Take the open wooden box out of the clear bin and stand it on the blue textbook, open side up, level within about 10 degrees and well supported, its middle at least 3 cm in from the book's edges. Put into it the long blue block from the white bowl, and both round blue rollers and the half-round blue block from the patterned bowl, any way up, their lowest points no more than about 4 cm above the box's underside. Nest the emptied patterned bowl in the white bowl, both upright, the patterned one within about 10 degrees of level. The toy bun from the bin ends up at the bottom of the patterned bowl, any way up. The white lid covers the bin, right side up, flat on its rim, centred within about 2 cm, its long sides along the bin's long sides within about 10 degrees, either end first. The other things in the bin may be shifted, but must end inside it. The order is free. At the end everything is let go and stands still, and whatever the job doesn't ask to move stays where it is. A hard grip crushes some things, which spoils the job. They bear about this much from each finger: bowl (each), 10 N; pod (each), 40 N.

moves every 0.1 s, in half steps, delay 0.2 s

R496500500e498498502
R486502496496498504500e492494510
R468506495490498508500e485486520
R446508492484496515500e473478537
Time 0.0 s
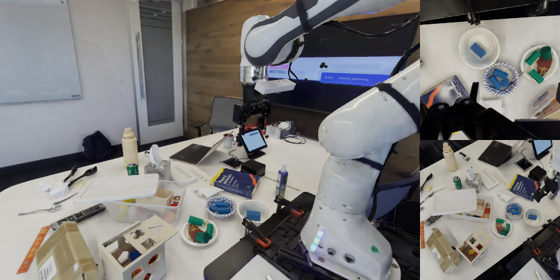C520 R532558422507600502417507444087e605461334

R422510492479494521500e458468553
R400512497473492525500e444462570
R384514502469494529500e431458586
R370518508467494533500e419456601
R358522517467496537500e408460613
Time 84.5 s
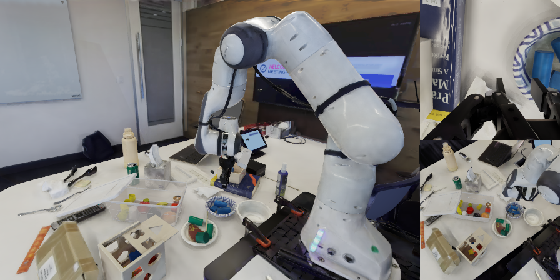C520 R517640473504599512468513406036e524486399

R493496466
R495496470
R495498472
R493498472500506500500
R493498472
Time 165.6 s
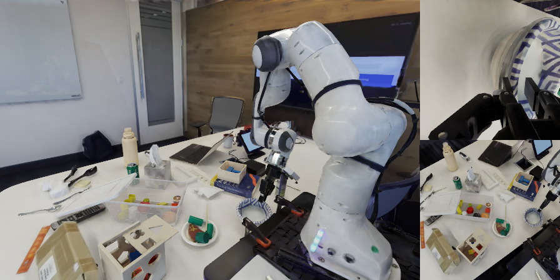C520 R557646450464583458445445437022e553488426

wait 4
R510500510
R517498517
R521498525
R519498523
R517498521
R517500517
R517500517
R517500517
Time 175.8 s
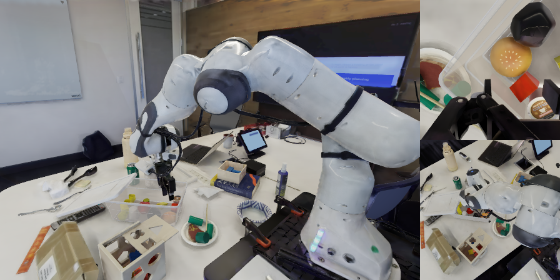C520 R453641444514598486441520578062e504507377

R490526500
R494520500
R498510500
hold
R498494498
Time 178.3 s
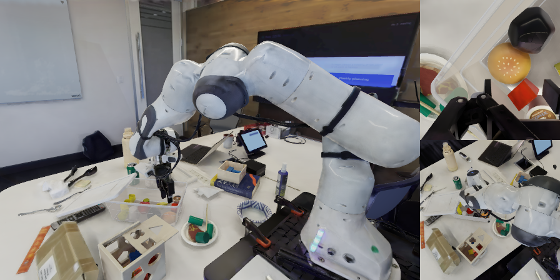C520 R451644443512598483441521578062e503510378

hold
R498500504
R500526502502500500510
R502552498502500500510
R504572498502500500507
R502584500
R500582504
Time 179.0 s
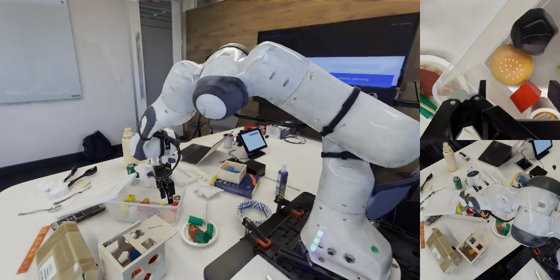C520 R452646442512598483442521578072e503510378

R496572508
R490562510
R486552512
R484542515
R484538515
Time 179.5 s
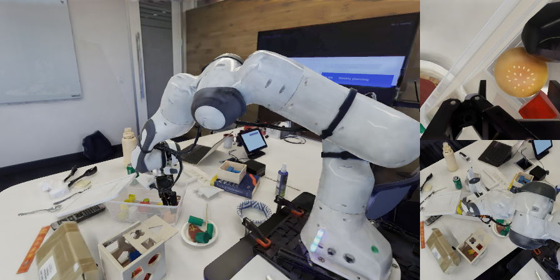C520 R454656440514598483442522578072e502516378

R484538515
R484540513
R486542510
R486542510
R486538512
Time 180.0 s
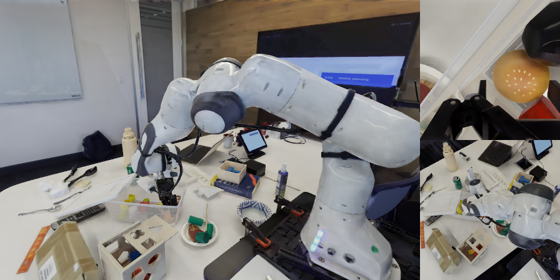C520 R455659440514598483442522579072e501518378

R486532512
R486526514
R486524514
R486524512
R486524512
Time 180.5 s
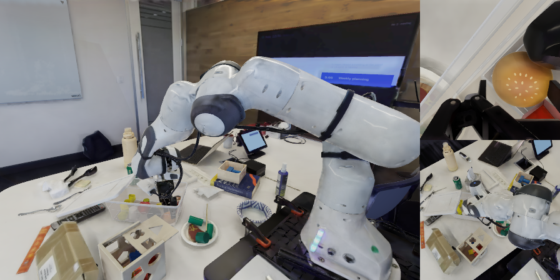C520 R455661439514598483442522578072e501520378

R488522512
R492516508
R494510504
R496502500
hold
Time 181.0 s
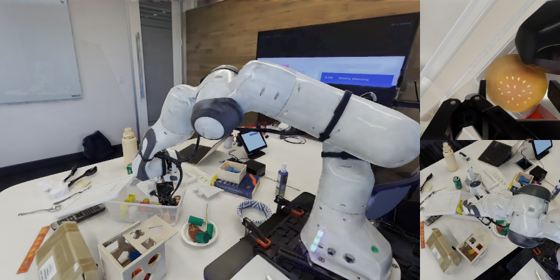C520 R453664441513598484441520578072e501522380

hold
R502498498
R504498498
R504498498
R504498498
R504498498
R504498498
R504498498
R504498498
R504498498
R504498498
R504498498
R504498498
R504498498
R502502500
R498506502
R494506504
R488506508
R484506511
R478506515
R475508517
R471508521
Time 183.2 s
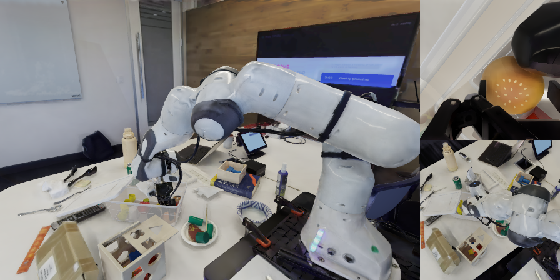C520 R452664441512598484441520578072e501523381

R473508523
R473510523
R475510523
R475510523
R475512525
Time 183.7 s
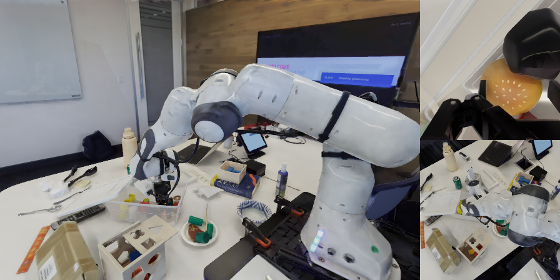C520 R449664443511598484441519578072e501525382

R475512525
R477512525
R477512525
R483500523502498494500
R487488522502498494500
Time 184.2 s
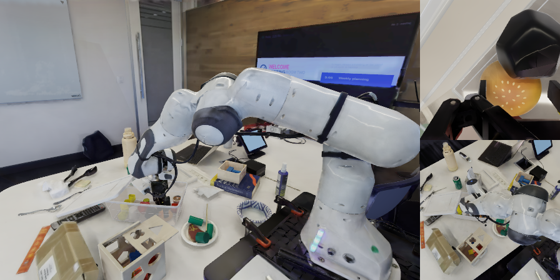C520 R445664444510598483441520578072e501527383

R495476518506500496515
R498468514508500500515
R506464506518500507513
R512462498526500515500
R514468492522500511500
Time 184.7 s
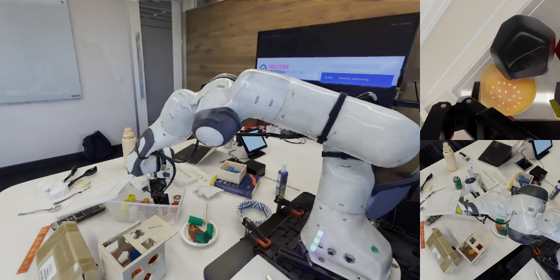C520 R443662446509598485440517578085e501527383

R518472485512498506500
R514478490
R508480498
R504482504
R500484504
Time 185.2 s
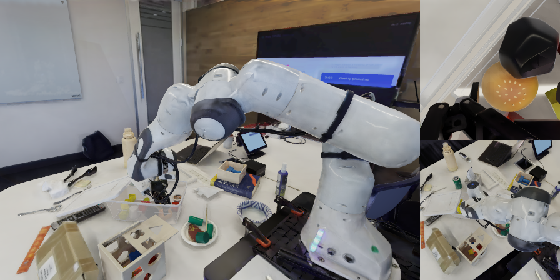C520 R445660445505600496440506580087e501521377

R498486500
R496492498
R496496498
hold
R500504498
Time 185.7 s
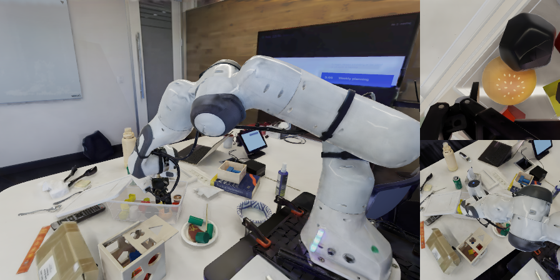C520 R445658446504600496439506579087e501519377

R500504498
R500504498
R498504500
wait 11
R506512500
R514520500
R514520500
R514524500
R512522502
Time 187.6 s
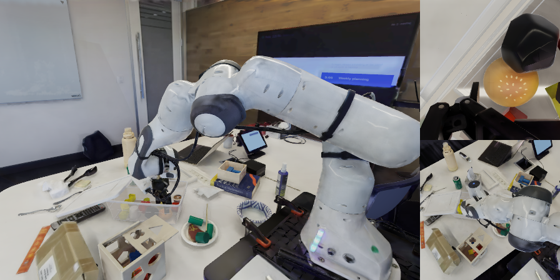C520 R446659445504600496439506579087e501520376

R508520502
R506514502
R502514500
R500516500
R498520500
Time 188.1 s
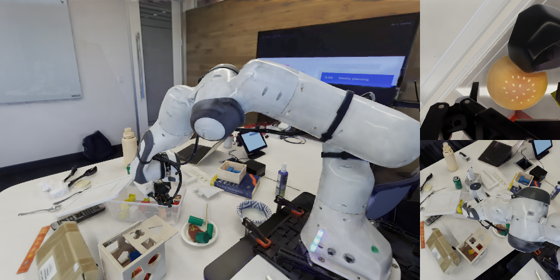C520 R448663445504600496440506580087e501522377

R498524502
R498520502
R496514502
R494508502
R494504502
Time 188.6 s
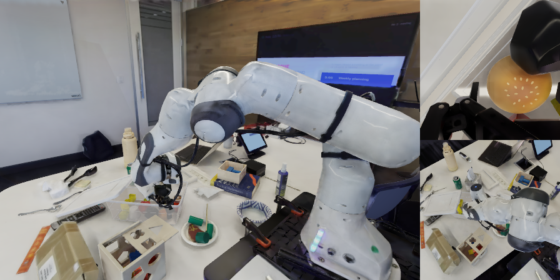C520 R448665445504600496440506579087e500523377

R494504502
R494504502
R496502502
hold
hold
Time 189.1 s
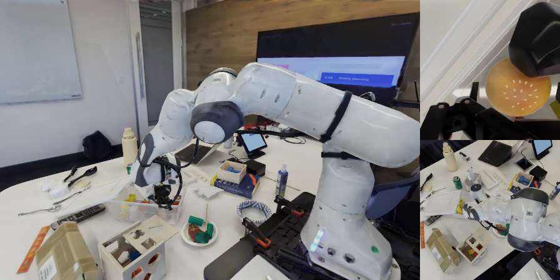C520 R447666445504600496439506579087e500524378

hold
hold
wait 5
R502500500500502500460
R502500500500502500460
R502500500500500500460
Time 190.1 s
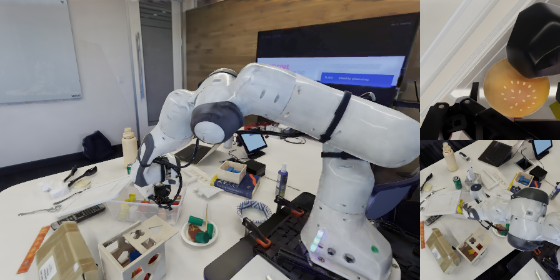C520 R447666445503600496439506579085e501524378

R502500498500500500460
R500500496500500500460
R500500496500500500460
hold
hold
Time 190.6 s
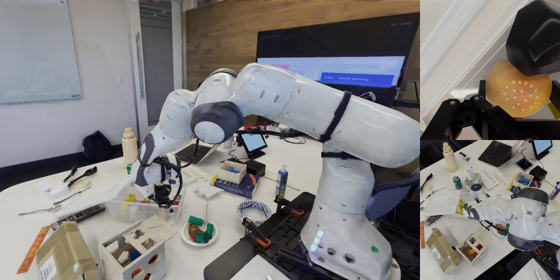C520 R447666446503600496440506579072e501524378

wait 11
R502482502
R502466502
R502452500
R502436500
R504424498
R506416496
R508392494
R510370492
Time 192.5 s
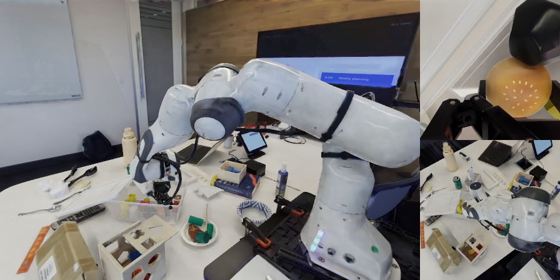C520 R446661446502600497440504580072e501520376

R520346491496496496490
R530332487496492496490
R564350484494478496490
R595376479490464498490
R617420478488456498490
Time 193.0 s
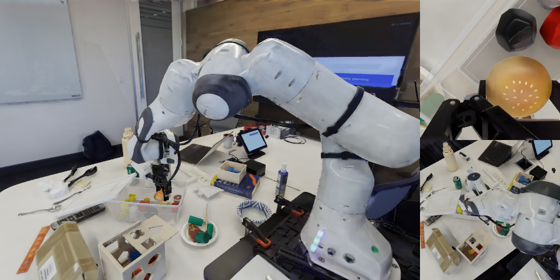C520 R446640447502600498438503578072e504507372

R625454478488452498490
R598472485494462500490
R592484489496462500490
R588488491496458502490
R570488492496464502490
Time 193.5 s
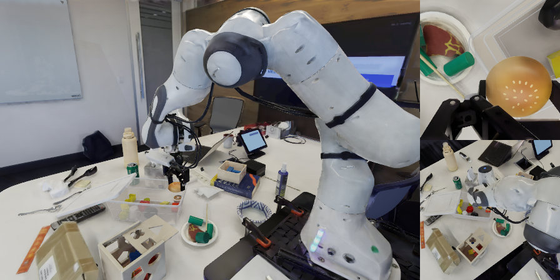C520 R465630445504600493420507559072e511491371

R574488494496462504490
R576488498494460506490
R564486500494466506490
R570486500494464506490
R574486500494460506490
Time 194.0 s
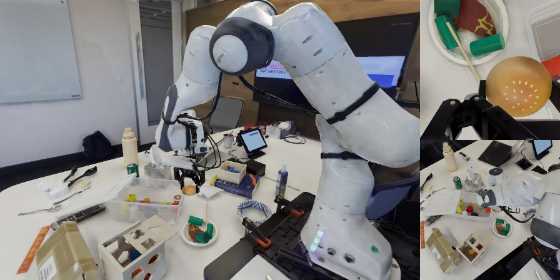C520 R478632443506599492409509540072e514486372

R560484500496466506490
R568486500496464506490
R572488500496460506490
R560486500496466506490
R566488502496464506490
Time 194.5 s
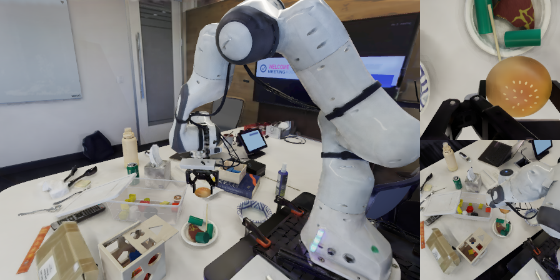C520 R492634442507599490402509518072e518482377

R572488504494460506490
R558488504496466506490
R566488504496464506490
R570490504496460506490
R558488504496466506490
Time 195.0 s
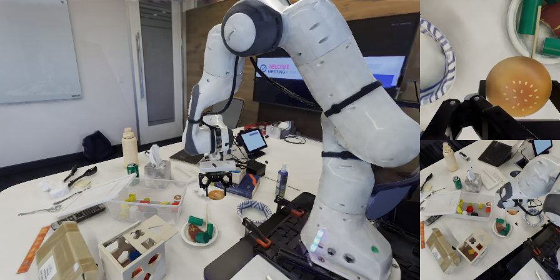C520 R506636441509599488400508496072e522479381

R566490506496464506490
R570490508496460506490
R558488508498466506490
R564490508498464506490
R570490508498460508490
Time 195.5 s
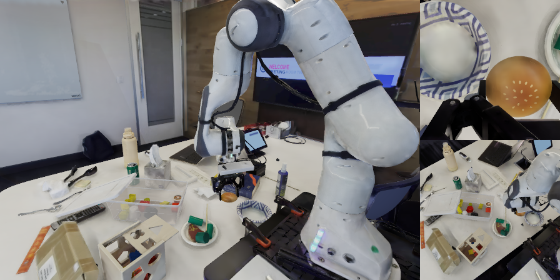C520 R520637440511599487404507473072e525477386

R556490508498466506490
R560490508496466506490
R556490510498466506490
R554490510498466508490
R538488511500476506490
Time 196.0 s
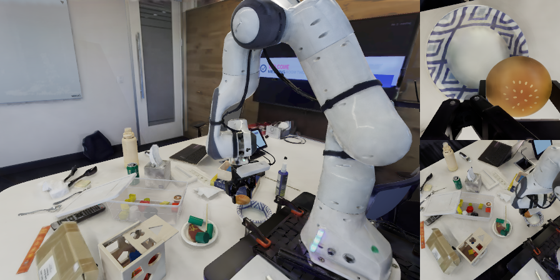C520 R534639439513598486412505452072e529476392

R530488513500480506490
R522488513500482506490
R520488513500482506490
R520488515500484506490
R518488515502486506490
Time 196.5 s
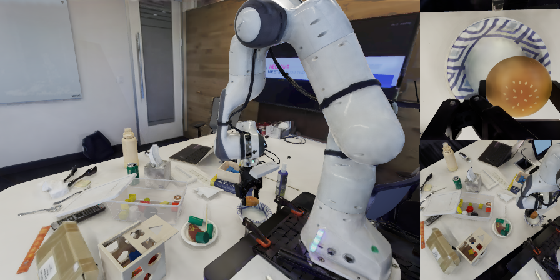C520 R542640438514598486420502439072e532475396

R515486518502488506490
R513486516502490506490
R513486516502490504490
R511486518502490504490
R505486518502494504490
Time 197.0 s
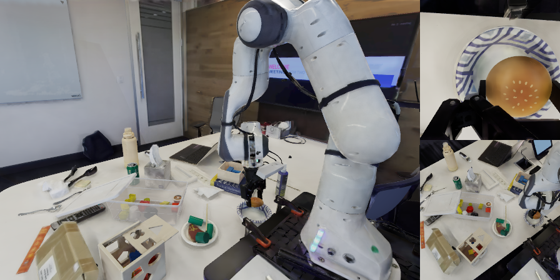C520 R547640438514598486426501433072e534475398

R499486518504496504490
R497486518504498504490
R495486518504498504490
R495486518504498504490
R494486514
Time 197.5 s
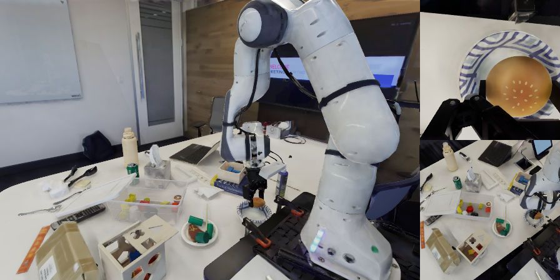C520 R548641438515598486428501431072e535475399

R496490510
R498494504
hold
hold
R500504496
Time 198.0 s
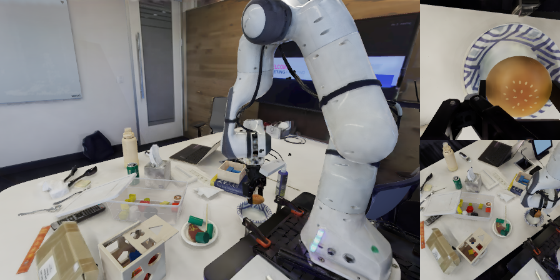C520 R548638440512598488428500430072e538473399

R500504498
hold
hold
hold
hold
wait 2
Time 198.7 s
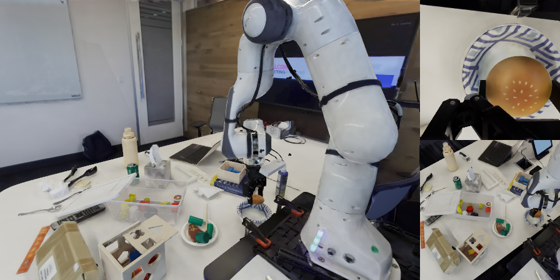C520 R548638440512598488428500430072e538473399

hold
hold
hold
hold
hold
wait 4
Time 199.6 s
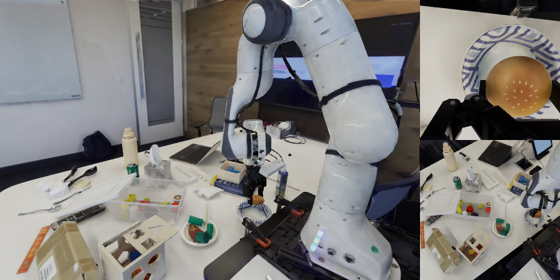C520 R548639440513598488428501430072e537473399

hold
R500522500
R500544496
R500546494
R500552494
R500552498
R498540502
R498536502
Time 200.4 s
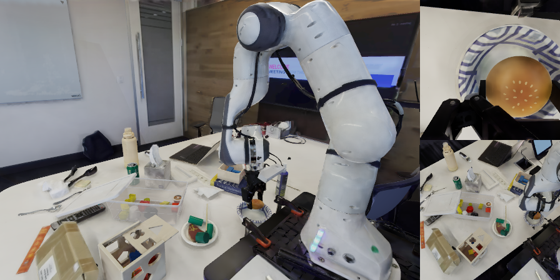C520 R548644439515598488428503431072e535478403

R498534502498500506490
R496530502498500506490
R498524502498500506490
R498520502
R496520500
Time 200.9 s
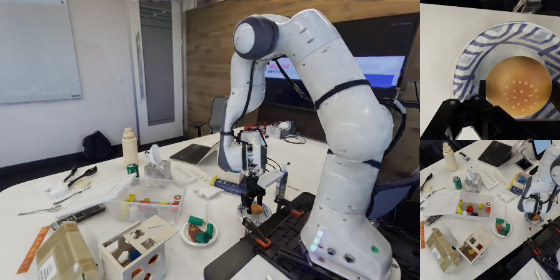C520 R548650439515598488427502431072e534483408

R496522498
R496522498
R498520498
R498514500
R498510500
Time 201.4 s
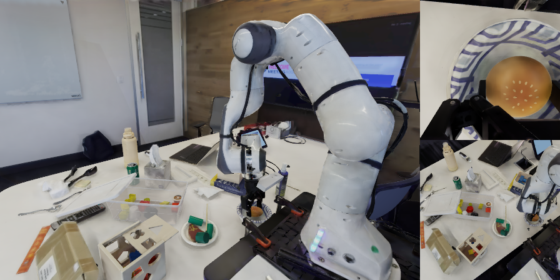C520 R548654439514598488427502431072e533486411

R496506500
R496502500
R496502498
hold
hold
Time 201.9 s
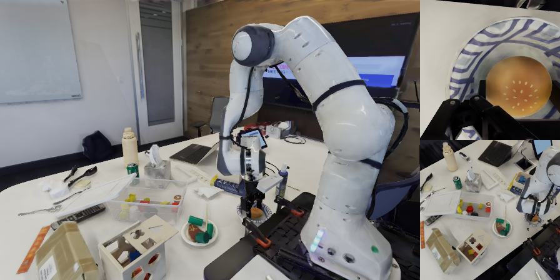C520 R548655439514598488427502431072e533487412

hold
hold
hold
hold
hold
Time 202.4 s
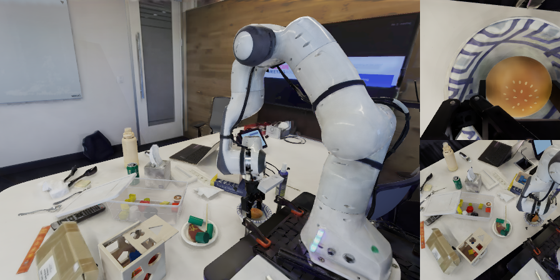C520 R548655439512598487428500431072e535487414

hold
hold
hold
R500498500500500500514
R500498500500500500506
R500498500500500500506
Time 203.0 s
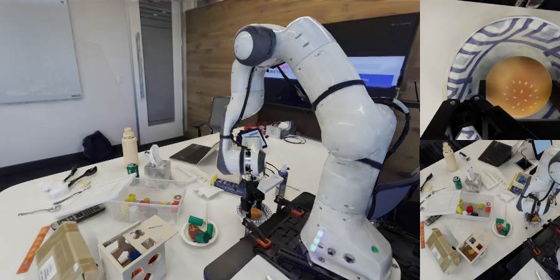C520 R547655439512598487428500431072e535487414

hold
hold
hold
hold
hold
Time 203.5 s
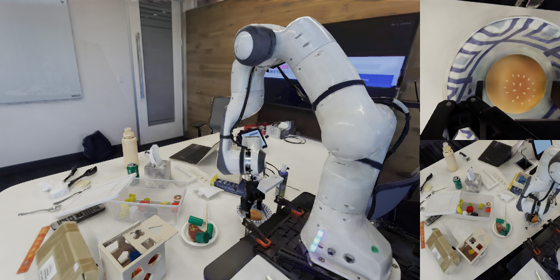C520 R547655439512598487428500431078e535487413

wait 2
R498480502
R496464504
R494442504
R490424498
R488400492496500500460
R488380488496502500460
R491364482494502500463
R493358474494504502474
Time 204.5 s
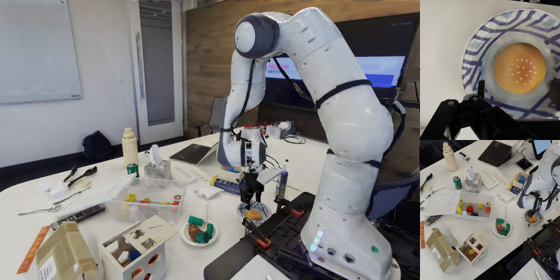C520 R547646444513599490429502430069e535480405

R497394468494504502484
R499434466494504502494
R503470468494504502500
R507490478496504498500
R507496484
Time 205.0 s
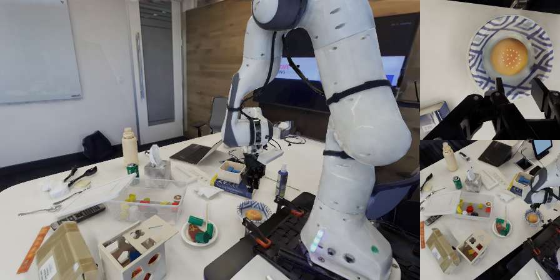C520 R545627443512599489429501430038e542466390

R506496490
R502496492
R500496496
R498496498
hold
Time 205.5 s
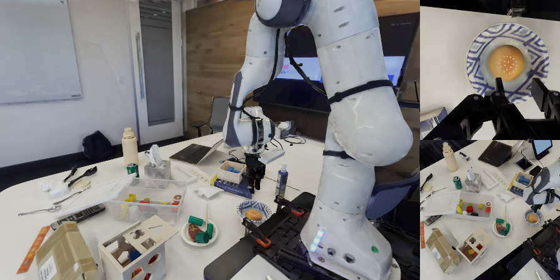C520 R546626441513598488428501431038e543465389

hold
R488498508500502502500e500500502
R461498527506506506500e490506504
R414498557512514512500e478516507
R355496589519524521500e460526509
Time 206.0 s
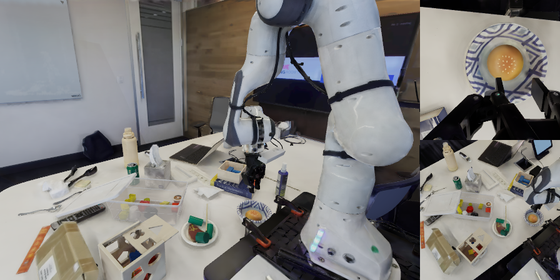C520 R545626441512598488427501431038e544464389

R295494609523532529500e444540514
R250496616523540535500e429554520
R315510590517530525500e433552522
R294516579513534530500e423562528
R264518566509542538500e419572531
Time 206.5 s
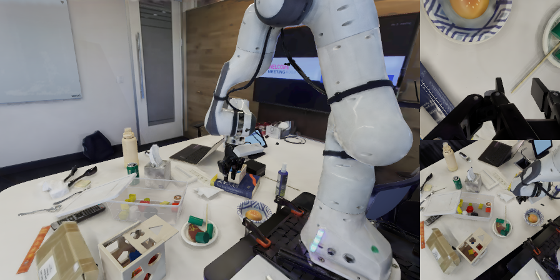C520 R514620454494600497418493444038e541466388

R210508553504550550500e415582533
R275516537501538536500e429570530
R266516517493540540500e429576530
R262512502485544544500e431580532
R241500486478550553500e433584532
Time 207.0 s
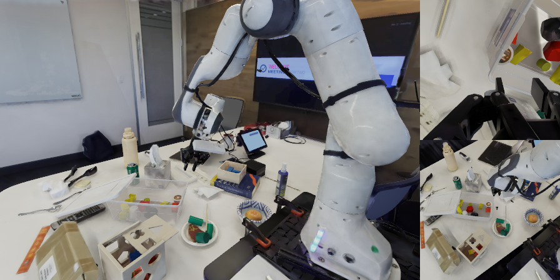C520 R470614461468594505411471464038e532472389

R245494474474550551500e435584532
R277498469471546545500e441582530
R327508473473538535500e449574530
R386522488479530525500e461564527
R438536502486520512500e471552527
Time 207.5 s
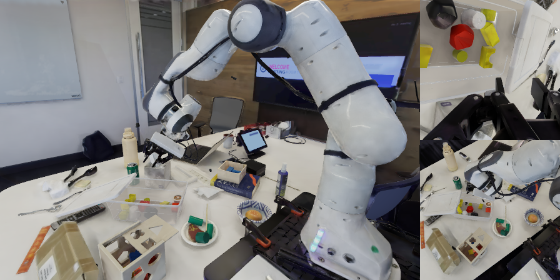C520 R426605454441581504419441492038e524480391

R472544509492514506500
R490546510494510502500
R496546506496508500500
R496544502496506498500
R496544498496506498500
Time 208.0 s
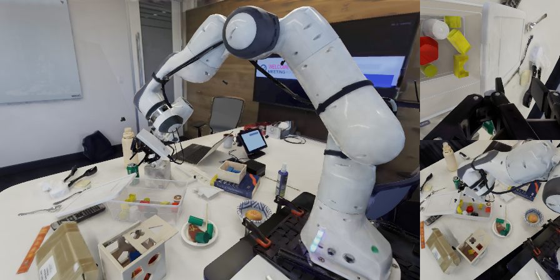C520 R415603454434575504425434503038e521484392

R498542498
R498530500
R498516502
R498500504
R498492502
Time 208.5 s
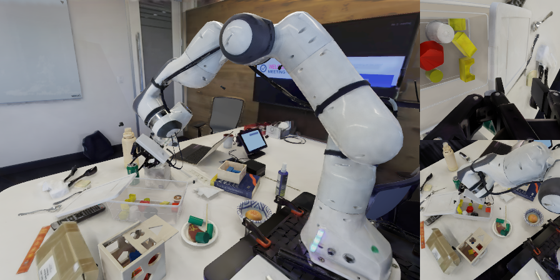C520 R415609453435576505424435506038e520487394

R500490500
R504494498
R506496496
R506496496
R506496496
